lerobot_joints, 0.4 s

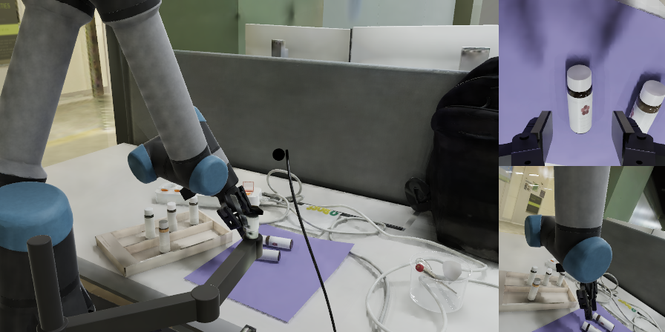R joints -192 -66 135 -175 -116 235, 469 -73 73, 16 -47 -87, 95 32 0, 42. Camera -352 -606 566, 79 51 -33, 54 -84 0
{"j1.pos": -192.2, "j2.pos": -66.1, "j3.pos": 134.7, "j4.pos": -174.9, "j5.pos": -115.5, "j6.pos": 235.5, "grip.pos": 50}

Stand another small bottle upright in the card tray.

{"j1.pos": -193.1, "j2.pos": -63.3, "j3.pos": 135.2, "j4.pos": -178.6, "j5.pos": -115.1, "j6.pos": 234.0, "grip.pos": 50}
